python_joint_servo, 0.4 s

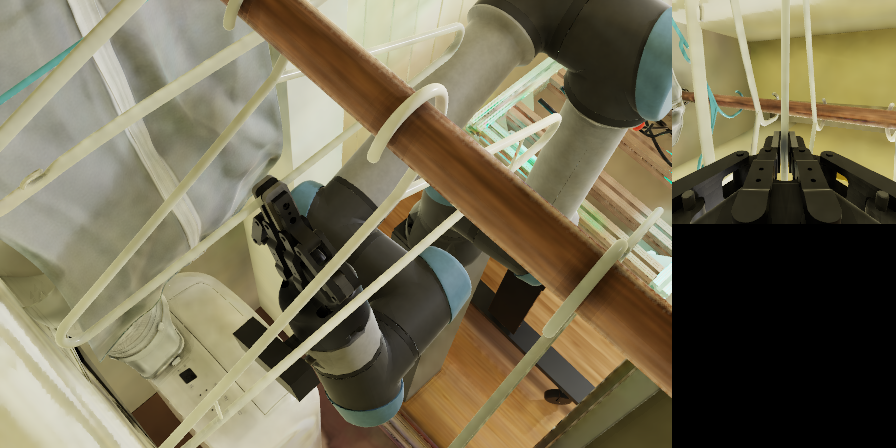R joints -173 -97 108 -103 -246 -6, 417 83 833, 1 -41 91, -3 91 41, 7. Camera 581 334 1379, -31 -33 -89, -74 67 0
arm.servo_j([-3.019, -1.690, 1.877, -1.795, -4.289, -0.099])
arm.gripper.move(0.007)

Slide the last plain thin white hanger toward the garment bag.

arm.servo_j([-3.019, -1.689, 1.884, -1.804, -4.289, -0.099])
arm.gripper.move(0.020)
